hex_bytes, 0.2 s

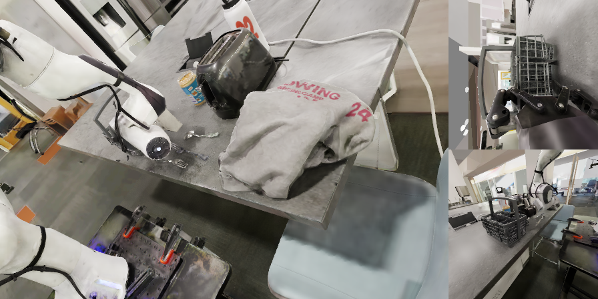R -626 437 848, -54 18 82, 14 98 -12, 88. Camera 509, -36 60 72, 86 52 0

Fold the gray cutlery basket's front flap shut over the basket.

804803801800800800001
